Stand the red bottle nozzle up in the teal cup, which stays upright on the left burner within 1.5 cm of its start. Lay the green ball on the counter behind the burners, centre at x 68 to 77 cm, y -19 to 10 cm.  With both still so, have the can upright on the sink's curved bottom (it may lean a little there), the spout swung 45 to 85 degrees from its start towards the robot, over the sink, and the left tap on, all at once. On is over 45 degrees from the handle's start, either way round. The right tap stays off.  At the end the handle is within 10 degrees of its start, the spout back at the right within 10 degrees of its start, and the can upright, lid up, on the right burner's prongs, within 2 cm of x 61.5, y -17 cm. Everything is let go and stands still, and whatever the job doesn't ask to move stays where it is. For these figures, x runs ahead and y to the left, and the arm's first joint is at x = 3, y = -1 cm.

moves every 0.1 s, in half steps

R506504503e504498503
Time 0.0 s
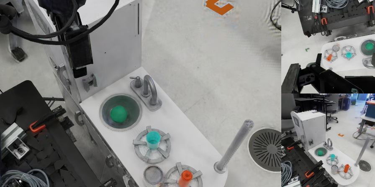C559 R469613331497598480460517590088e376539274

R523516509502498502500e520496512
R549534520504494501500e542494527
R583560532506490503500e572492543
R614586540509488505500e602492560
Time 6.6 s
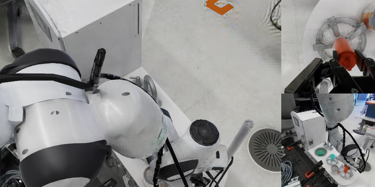C559 R535758325500600500432500573035e466604301

hold
hold
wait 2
R495474505
R493450509
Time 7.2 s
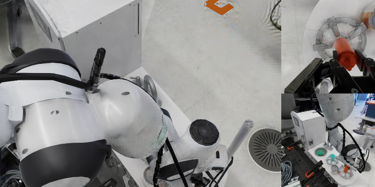C559 R535758325500600500432500574035e466603301

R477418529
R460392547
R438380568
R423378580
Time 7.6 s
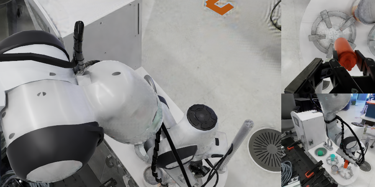C559 R533747332502600501433501574035e463595304

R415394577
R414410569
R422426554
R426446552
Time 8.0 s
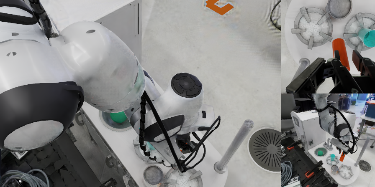C559 R524736345502600501432501574024e456585310

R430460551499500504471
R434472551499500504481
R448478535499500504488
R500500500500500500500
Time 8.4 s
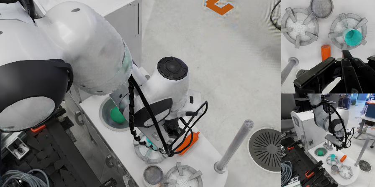C559 R517734354501600501432500574000e453582314

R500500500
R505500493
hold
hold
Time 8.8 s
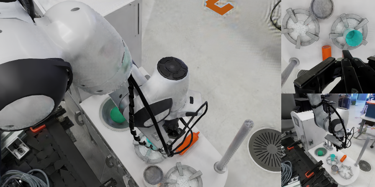C559 R517734353502600500433501574000e453582314

hold
R517520510502498500540
R534540516502498500540
R553562522502496500540
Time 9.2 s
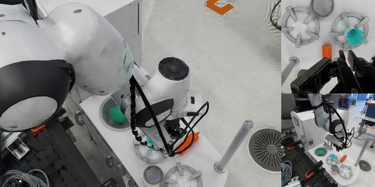C559 R518735353502600501433501574012e453583314

R564576524502496500536
R565580524502494502526
R569582524502494502516
R569580524502492502507
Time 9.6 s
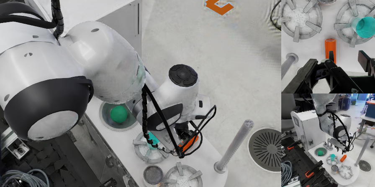C559 R526745356503600501432501574048e458595316

R567574524502492502500
R551556520502494504500
R545548519502494504500
R538542517502494504500
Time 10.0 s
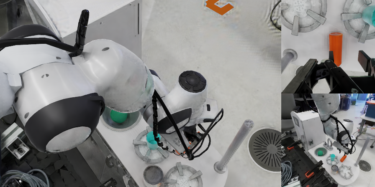C559 R534755359504600502431501572049e461608317

R534536516502494504500
R530532514502496504500
R526528511
R521524509
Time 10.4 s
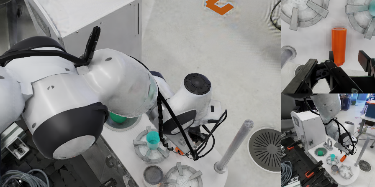C559 R538760360504600502431501572049e461615317

R519520508500496504500
R517518508500496504500
R517518508502494504500
R515516506502494504500
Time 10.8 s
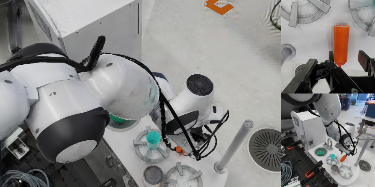C559 R540762361504600502430501572049e461619317

R511512505502496504500
R506508501
R504504501
R502500502501496506500
